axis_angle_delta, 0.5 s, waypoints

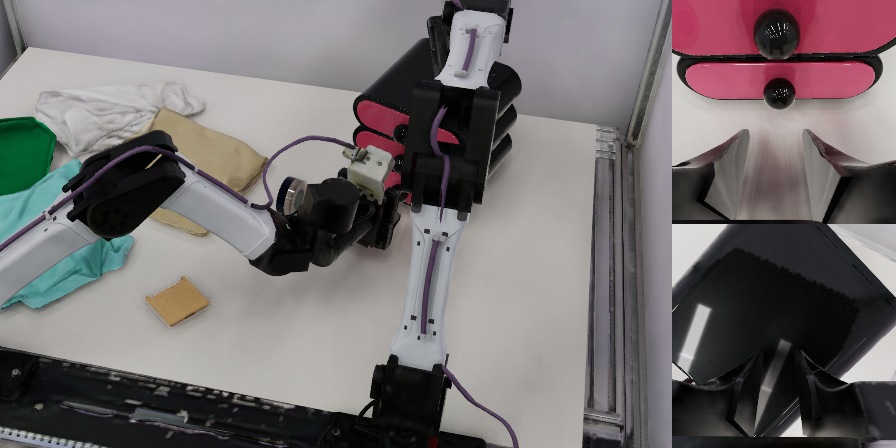R 529 -279 207, 65 28 -71, 39 -92 0, 31. L 410 -202 36, 92 -34 -18, -35 -94 -2, 47. Camera -659 -363 1048, 70 15 -70, 21 -98 0

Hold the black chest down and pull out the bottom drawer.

right position: -0.4 -0.2 -0.7; rotation: -0.27 0.93 -0.23 2.5; gripper: 3.0
left position: 0.2 -0.1 0.6; rotation: -0.99 -0.05 -0.12 0.6; gripper: 4.6
